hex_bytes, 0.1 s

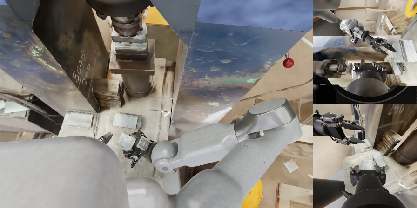R -126 1074 172, -53 81 27, 45 0 89, 79. L -184 947 179, 73 -1 68, 1 100 0, 44. Camera 1192, 0 95 31, 100 0 0

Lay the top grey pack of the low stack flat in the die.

7F97FA8068008008001E180080080080080080081E
